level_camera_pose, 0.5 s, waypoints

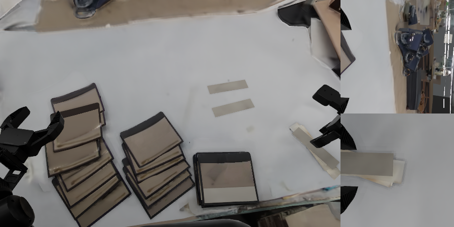R 525 672 245, 0 100 1, 75 -1 66, 57. L -359 514 278, 15 25 96, 99 -2 -15, 94. Camera 720, 0 89 45, 100 0 0
R631668311500600501575499566057 L410628320515525596599498485094

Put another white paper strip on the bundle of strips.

R609667350499600502538498592058
